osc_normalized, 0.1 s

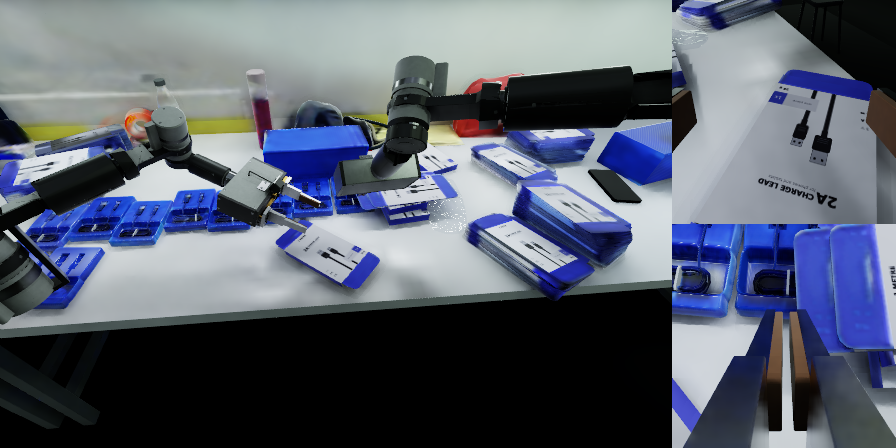R 705 -53 104, 63 13 -77, 20 -98 0, 3. L 633 63 98, -26 -91 -31, -96 28 0, 74. Base. Camera 134 2 536, 73 0 -68, 1 -100 0

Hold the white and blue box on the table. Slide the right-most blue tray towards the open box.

[0.000, 0.000, 0.000, 0.000, 0.000, 0.000, 0.94, 0.000, 0.000, 0.000, 0.000, 0.000, 0.000, -1.00, 0.002, 0.028, -0.006]
